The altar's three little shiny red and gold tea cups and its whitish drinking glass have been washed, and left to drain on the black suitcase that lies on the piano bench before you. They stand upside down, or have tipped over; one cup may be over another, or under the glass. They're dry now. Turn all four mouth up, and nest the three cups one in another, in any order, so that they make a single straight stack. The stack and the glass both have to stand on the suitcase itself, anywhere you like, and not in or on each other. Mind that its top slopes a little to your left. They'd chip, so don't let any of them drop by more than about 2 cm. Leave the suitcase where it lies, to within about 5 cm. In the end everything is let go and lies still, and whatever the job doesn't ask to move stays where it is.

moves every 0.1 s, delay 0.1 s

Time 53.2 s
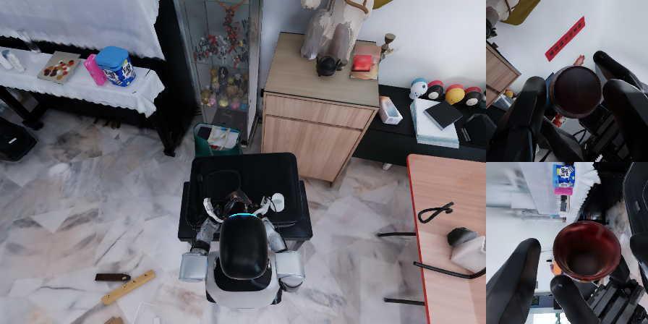C558 R493738359440507580513599501068e540744281 L493737359566448555506431428042e456742290

hold
hold
R500499500500500500468
R500499500500500500468
R500499500500500500481
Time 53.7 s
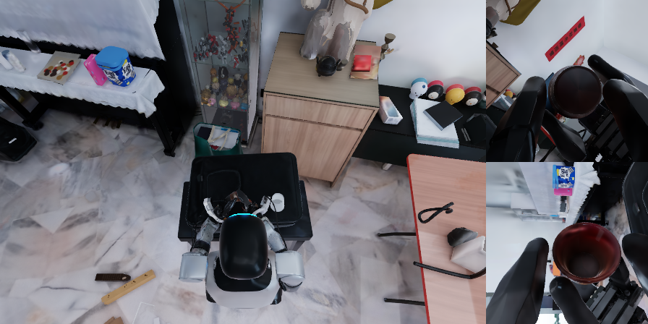C558 R493738359440507580514599501048e540744282 L493737359566448555506431428042e456742290

R500499500500500500489
R500499500500500500489
R500499500500500500489
hold
hold
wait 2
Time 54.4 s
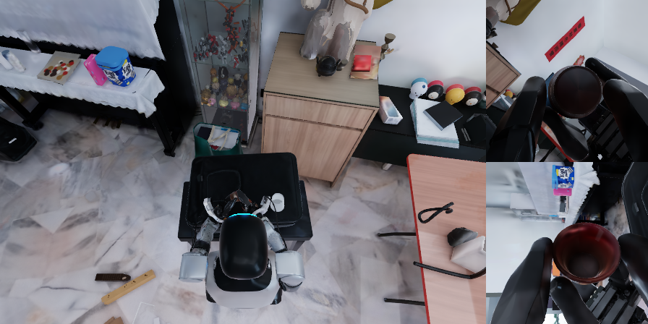C558 R493738359440507580514599501048e540744282 L493737359566448555506431428042e456742290

L500500500500500500519
L500500500500500500519
L500500500500500500514
hold
hold
